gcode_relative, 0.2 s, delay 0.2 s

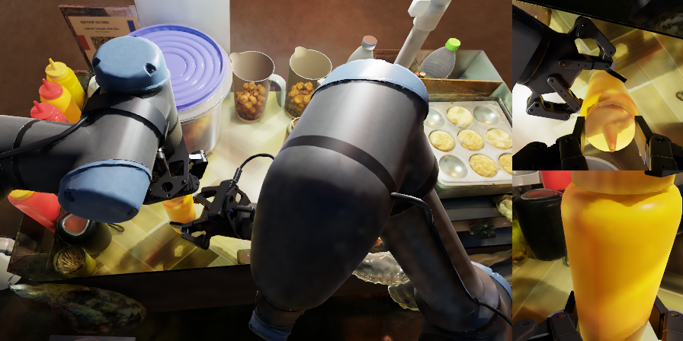R 328 155 65, 24 88 -41, 96 -27 -1, 59. L 328 152 182, 1 0 -100, -33 94 0, 45. Camera 56 24 743, 50 -4 -87, 2 -100 6

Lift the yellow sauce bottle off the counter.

T1 G91 G1 X0.0 Y0.0 Z0.0 A0.0 B0.0 C0.0 S18.3
T2 G91 G1 X0.5 Y0.5 Z0.1 A0.0 B0.0 C0.0 S10.6
